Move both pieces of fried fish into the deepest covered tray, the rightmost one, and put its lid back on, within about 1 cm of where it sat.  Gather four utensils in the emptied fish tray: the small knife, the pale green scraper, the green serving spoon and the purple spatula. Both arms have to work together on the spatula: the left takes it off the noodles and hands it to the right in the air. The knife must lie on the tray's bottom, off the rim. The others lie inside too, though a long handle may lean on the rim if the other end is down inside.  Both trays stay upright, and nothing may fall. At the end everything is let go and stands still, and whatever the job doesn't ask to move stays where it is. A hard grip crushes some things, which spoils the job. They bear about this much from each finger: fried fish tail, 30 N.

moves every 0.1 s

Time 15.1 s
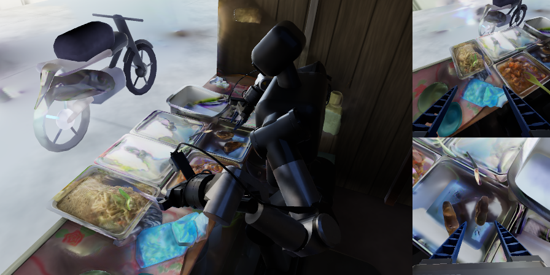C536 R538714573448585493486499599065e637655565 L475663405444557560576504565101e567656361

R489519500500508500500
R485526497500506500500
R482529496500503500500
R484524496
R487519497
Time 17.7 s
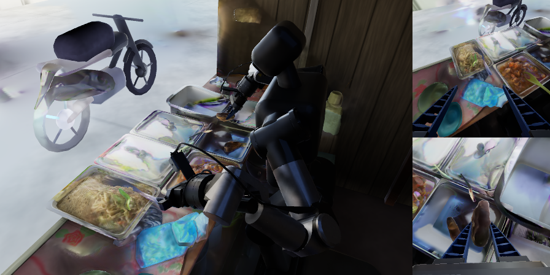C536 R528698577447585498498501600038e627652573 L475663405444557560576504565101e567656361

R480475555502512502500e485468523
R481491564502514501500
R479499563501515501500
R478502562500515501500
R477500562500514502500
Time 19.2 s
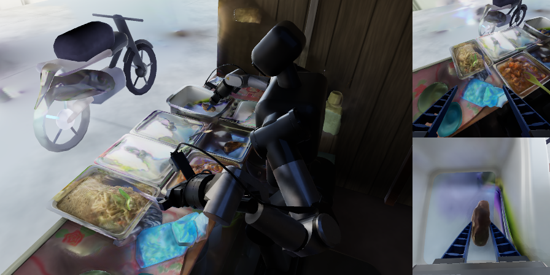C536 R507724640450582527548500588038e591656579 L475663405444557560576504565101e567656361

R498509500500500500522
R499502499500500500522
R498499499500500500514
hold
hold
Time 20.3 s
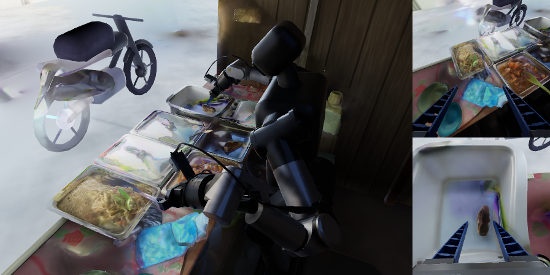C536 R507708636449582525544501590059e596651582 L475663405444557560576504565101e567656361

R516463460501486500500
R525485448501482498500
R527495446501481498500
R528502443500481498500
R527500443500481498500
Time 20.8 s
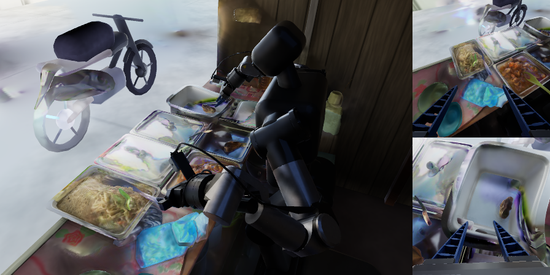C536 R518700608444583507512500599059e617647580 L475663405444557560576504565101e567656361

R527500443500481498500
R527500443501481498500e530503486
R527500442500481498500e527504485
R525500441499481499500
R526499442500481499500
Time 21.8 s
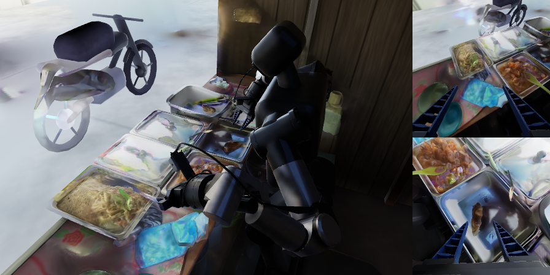C536 R541704552453584473448498585059e639647569 L475663405444557560576504565101e567656361

R510536485500496498500
R504529492
R501516499
R500504498
hold
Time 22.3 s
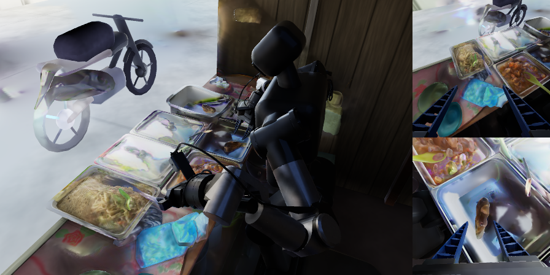C536 R543714549455585472446499584059e639651566 L475663405444557560576504565101e567656361

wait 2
R497508499500505500500
R494516499500511500500
R489524494499509500505
R485530491499507501505
R486526491499504500500
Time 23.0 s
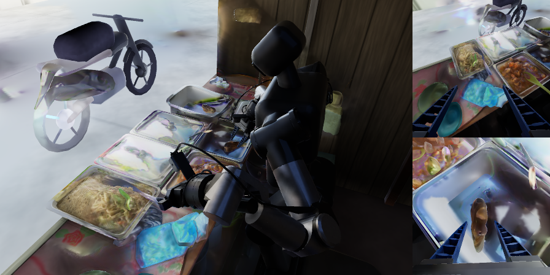C536 R539725548452585479458499591063e637659562 L475663405444557560576504565101e567656361

R489520491
R492509497500499500494
R497502499500500500494
R500500500500500500488
R501501500500500500488
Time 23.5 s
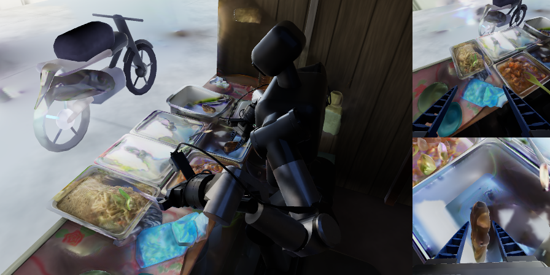C536 R536728547452585479459499591052e634662561 L475663405444557560576504565101e567656361

R501500500500500500488
R501500499500500500488
R500501500500500500488
R500501500500500500488
R500487500500500500488
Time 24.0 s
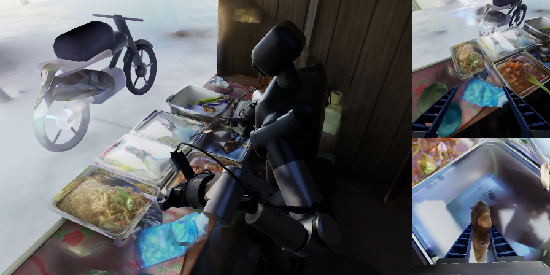C536 R536728546452585478459500591031e635662562 L475663405444557560576504565101e567656361

R500473500500500500488
R499469501501499501488
R500471502501499501494
R500483502500500500494
R499495502501500500494
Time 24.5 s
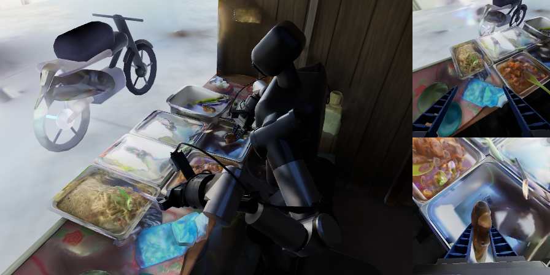C536 R536716547452585478459500591031e635658565 L475663405444557560576504565101e567656361

R500500500500500500504
hold
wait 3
R499487501
R500475500
R496460506501501501500
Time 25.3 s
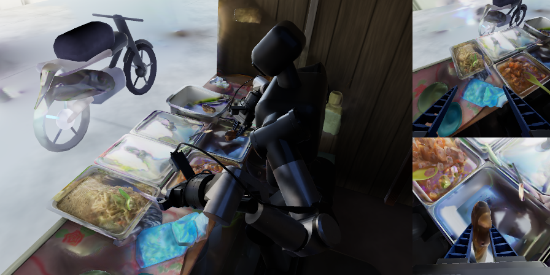C536 R537709546452585478459501591031e634655568 L475663405444557560576504565101e567656361

R493451511501503501500
R482458530502508502500e486473524
R474470545502513502500e483473524
R471486554502517501500
R469496554501518501500
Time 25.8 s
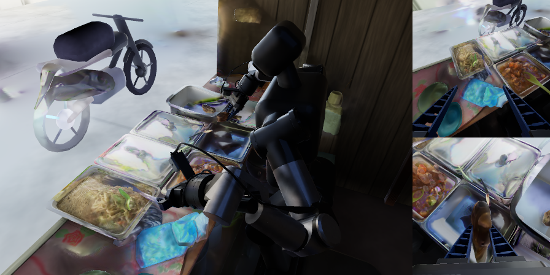C536 R526695565447584490481500598031e626645577 L475663405444557560576504565101e567656361

R470501554500517501500
R469501555501517501500
R469501555501518501500
R468500553500518502500
R468500553500518502500e467500508
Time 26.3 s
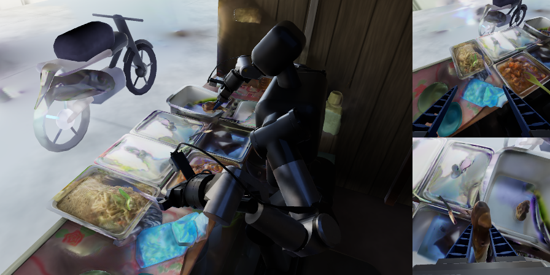C536 R511696594446583508514499599031e612646582 L475663405444557560576504565101e567656361

R467500552500517502500e463500507
R468500554501517501500
R467501553500518501500
R471517544499515502500
R475532536500513502500
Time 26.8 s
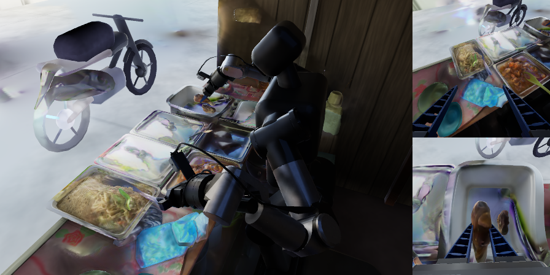C536 R496701622449582526544499590031e593649582 L475663405444557560576504565101e567656361

R487548518499507500500
R493552503
R500546499
R502538498
R501526499
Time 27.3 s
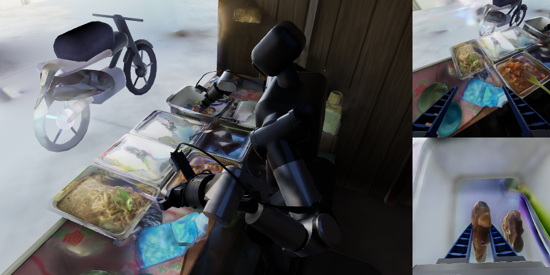C536 R493722625449582527547500588031e587657577 L475663405444557560576504565101e567656361

R501520498
R500510499500501499527
R501504499500500499527
R499500499500500500517
hold
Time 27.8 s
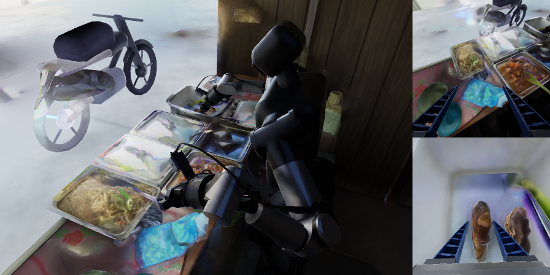C536 R493726625450582527548500588056e586659577 L475663405444557560576504565101e567656361

hold
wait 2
R500486499
R500473499
R505455502
R510445501
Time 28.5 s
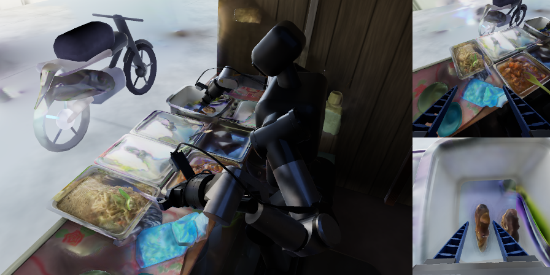C536 R495713623450583526548501588057e591654579 L475663405444557560576504565101e567656361

R530452500501502501500
R549466496501504501500
R565485494500504499500
R569494493500504499500
R571499493500504498500e564492484
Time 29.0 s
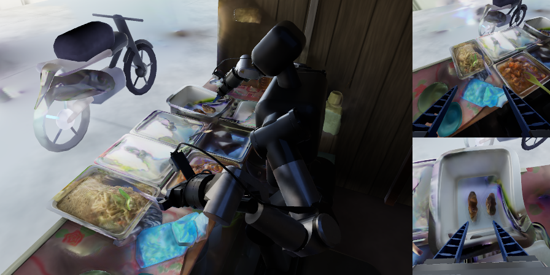C536 R520699620450581530553502585057e617645580 L475663405444557560576504565101e567656361

R571499492500504498500e560497476
R570499492500506499500
R570499492500505499500
R570499491499505500500
R570498492499506500500
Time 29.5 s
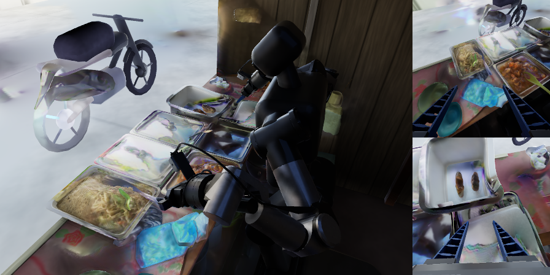C536 R554697616452581533559502581057e644645563 L475663405444557560576504565101e567656361

R570496492500506500500
R569496492500506500500
R564500493499506500500
R559503494499506500500
R536514497500504500500
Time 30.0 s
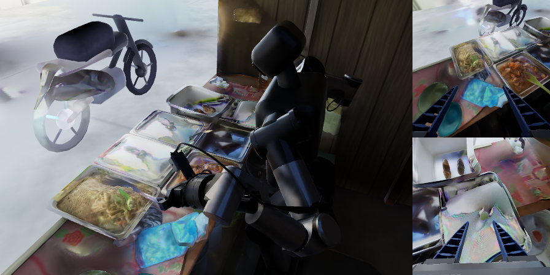C536 R585697612454581537565502576057e660645540 L475663405444557560576504565101e567656361

R516524500
R503517498
R501505499
hold
hold
R494509505
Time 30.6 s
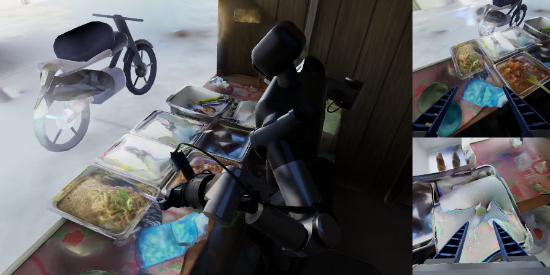C536 R587703612455581537566502575057e659647537 L475663405444557560576504565101e567656361

R489518509
R483525510
R482528512
R484524510
R487519508
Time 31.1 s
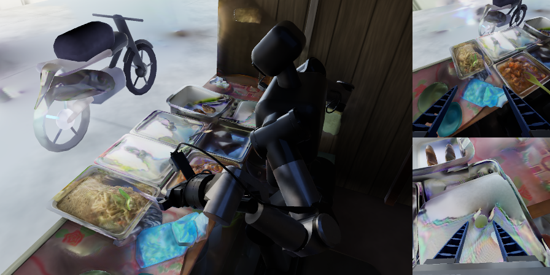C536 R580715618455581537566502575057e655653542 L475663405444557560576504565101e567656361

R493509505500500500495
R497502501499500500495
R500501500499500499460
R500501500500500500460
R500501499500499500461
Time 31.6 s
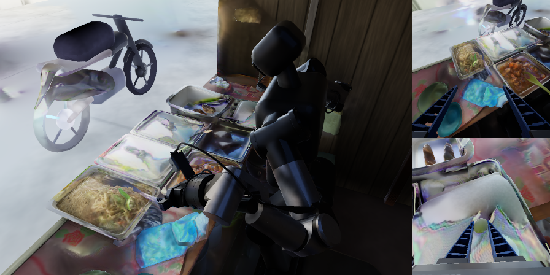C536 R579716619455581537566502575031e653654544 L475663405444557560576504565101e567656361

R500500499500500500470
R500487499499500500470
R500474499500500500470
R500467503
R500469503
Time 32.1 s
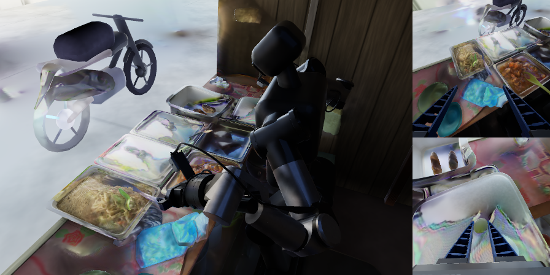C536 R579708618455582536566503575031e655651545 L475663405444557560576504565101e567656361

R500481503
R499492503
R499498501
R499497501
R499497501
R499498501
R499498501
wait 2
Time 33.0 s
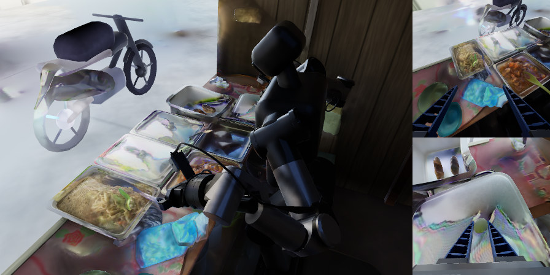C536 R579704618455581537566503575031e655649547 L475663405444557560576504565101e567656361

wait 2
R497487501
R494474502
R472476509
R452485514
R437489516502498501490
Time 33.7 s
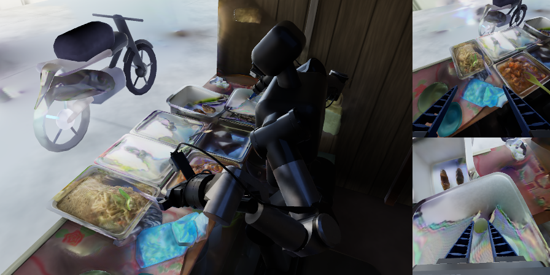C536 R565696622455581538567502574031e648645559 L475663405444557560576504565101e567656361

R434491517503498501490
R433492517
R433491518502499501490
R433490519
R432490518502499501490
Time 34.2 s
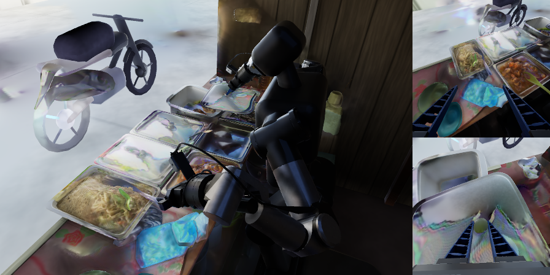C536 R532693631455580539566501575031e624641579 L475663405444557560576504565101e567656361

R432488519503500502490e438501522
R432487518503500502490e434509514
R429487516
R429487516501499503490
R433494514501500503490
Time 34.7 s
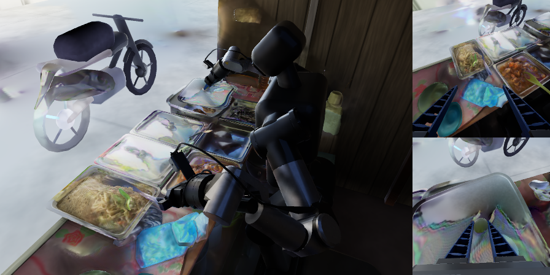C536 R500689641453578543567499575031e592644584 L475663405444557560576504565101e567656361

R438502512
R463518505
R485527500
R500530499
R501524498
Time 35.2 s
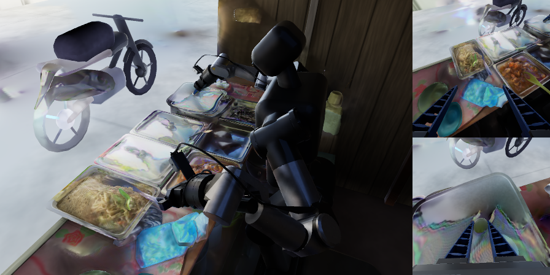C536 R487699644452577543567500574031e576646580 L475663405444557560576504565101e567656361

R499511499501499500525
R500503499501500500525
R500501499500500500520
R502502500
R502503500
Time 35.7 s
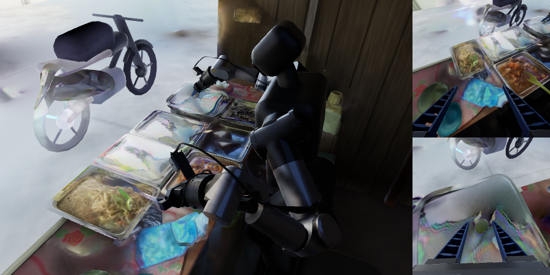C536 R487700643451576543566500575054e576647580 L475663405444557560576504565101e567656361

R502503500
R501502499
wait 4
R503489497
R506477493
R510474478500493498500
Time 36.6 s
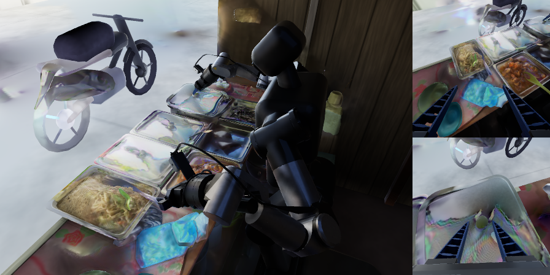C536 R489695640452577541565500576054e580646581 L475663405444557560576504565101e567656361

R514479463500486495500
R516493451499481493495
R515504444499478493495
R516509442499478492493
R517509442499477492500
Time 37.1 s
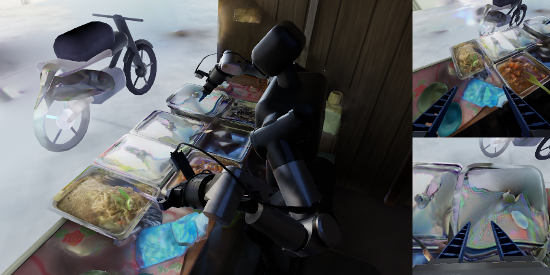C536 R496694612450584521532496594047e593645584 L475663405444557560576504565101e567656361

R515508442499477492494
R515508442498478492500
R514508440498477492495
R515508441499477492500e501488504
R514507446499479492495e498486504
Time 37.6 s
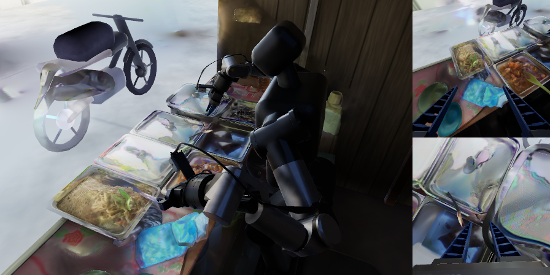C536 R504699581460592499491497600039e596642585 L475663405444557560576504565101e567656361

R512505453499480493500
R508503463499485495500
R505502471499489497500
R501500484500494499500e497490503
R499499494e499489503
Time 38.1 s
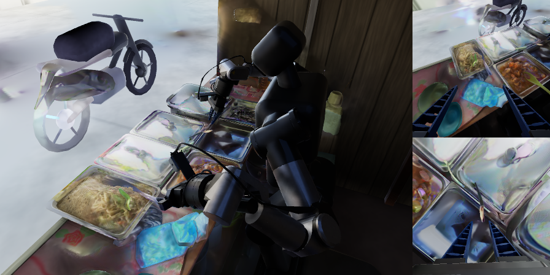C536 R508701566467594490470500596037e593640586 L475663405444557560576504565101e567656361

R500498501
hold
hold
hold
R495511500
R491523499500502500500
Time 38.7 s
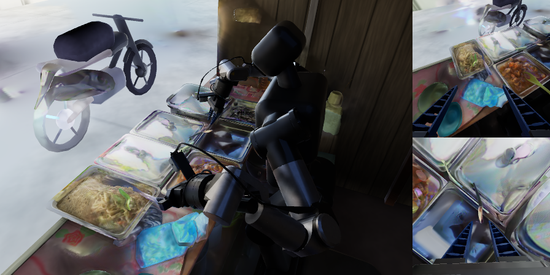C536 R507704566467594491471499596037e592640586 L475663405444557560576504565101e567656361

R490531496
R490533494e490512495
R492528495e492508497
R494520497
R496509498500500500492
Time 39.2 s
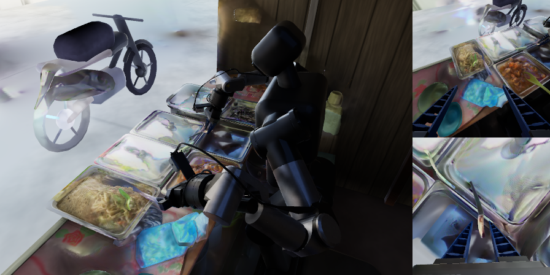C536 R503716565467594491472499596035e588646583 L475663405444557560576504565101e567656361

R499503499499500500492
R499500500500500500467
R499501500500500500470
R499500499500500500485
R500500499500500500488e500494502
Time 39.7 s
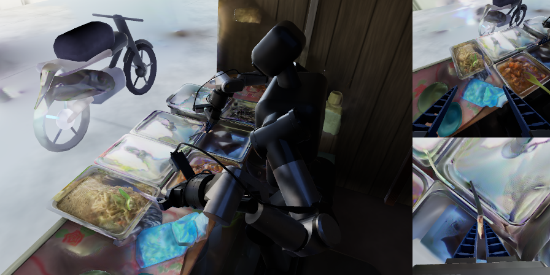C536 R502717565467594491472500596013e588646583 L475663405444557560576504565101e567656361

R500491499500500500488e500489504
R501482501500500500488
R498477501
R498478502
R498487501
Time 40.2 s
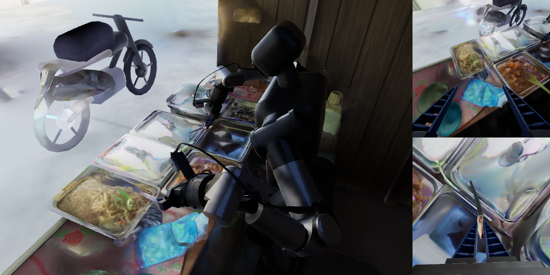C536 R502709565467594491472500596013e588641585 L475663405444557560576504565101e567656361

R499495501
hold
hold
R503500499500495500490
R505501498500489500490
R508503497500484500490
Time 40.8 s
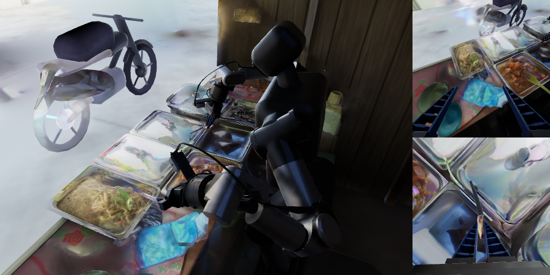C536 R504709563468594487460499592013e589640585 L475663405444557560576504565101e567656361

R511504497500480500490
R512504497500478500490
R513504497500477500490
R513506497500476500490
R514508497500476499490
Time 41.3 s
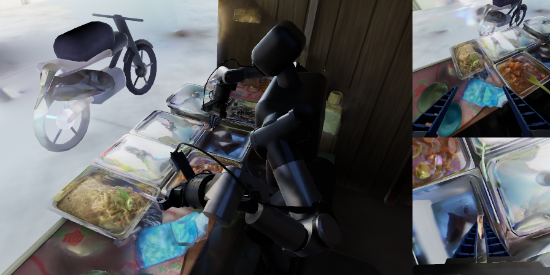C536 R510711561477594475423499564013e590640585 L475663405444557560576504565101e567656361

R510526498500484499490
R505543498499491500490e496515495
R505543497499496499490e496515495
R503535499
R500524499
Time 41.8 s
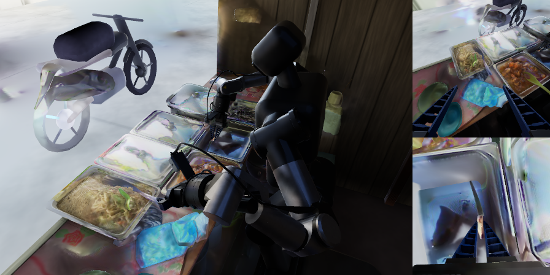C536 R512728561481594472416499554013e589646583 L475663405444557560576504565101e567656361

R502519499
R501509499500500500516
R501503499500500499516
R500501500500500500513
hold
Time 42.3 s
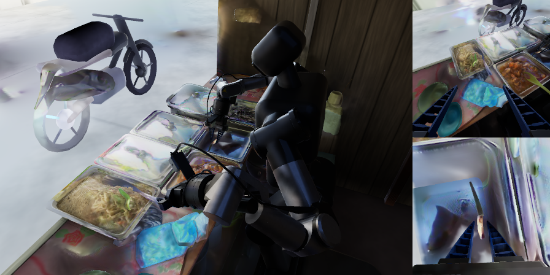C536 R512731560481594472416499554028e589647583 L475663405444557560576504565101e567656361

hold
hold
hold
R501489502
R502477503
R497462503
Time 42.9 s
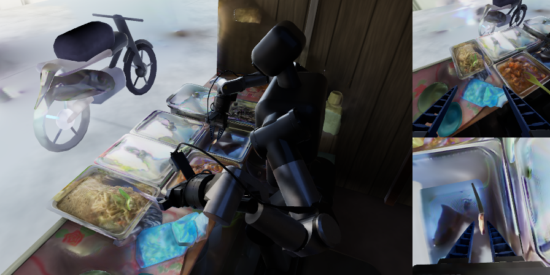C536 R513725561482594471416500554028e588645584 L475663405444557560576504565101e567656361

R493453501
R476456489
R463463478499500502500
R454472467498499502500
R453479466
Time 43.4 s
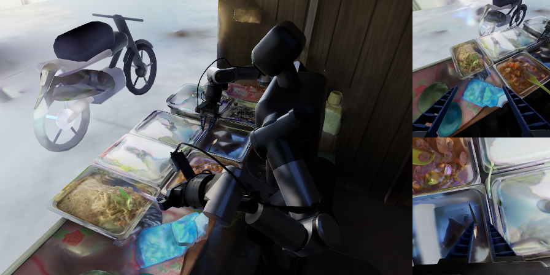C536 R499707551481594470416501555028e577641582 L475663405444557560576504565101e567656361

R456483467499499502506e457492486
R460484471499499502506e463487486
R471487480
R478490483
R488495492
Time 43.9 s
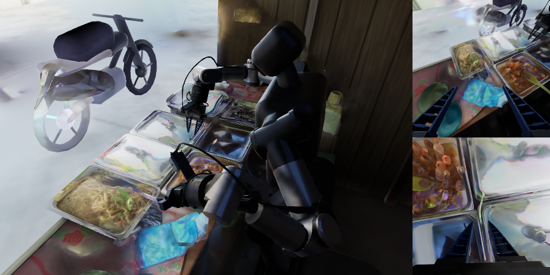C536 R484702540480593469416500554034e561638576 L475663405444557560576504565101e567656361

R496498497
hold
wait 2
R499498497500505500500
R498497493500511501500
R495511488500510501500
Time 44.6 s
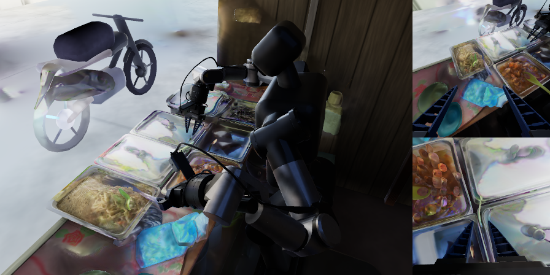C536 R482701538476593471422499563034e560638575 L475663405444557560576504565101e567656361

R493527486500508500500e495507494
R493535485499504499500e492510491
R492533489
R494526492
R497520493
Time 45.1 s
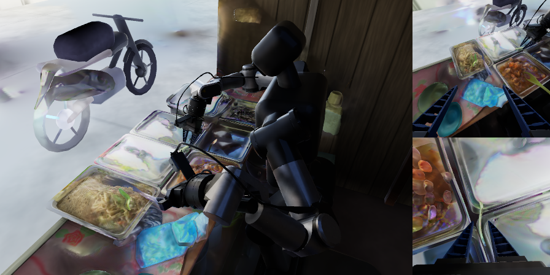C536 R478716532475593472426499567034e557643571 L475663405444557560576504565101e567656361

R498510497500500500495
R500503499500500500495
R500501500500500500468
R500501500500500500470
R500501500500500500484
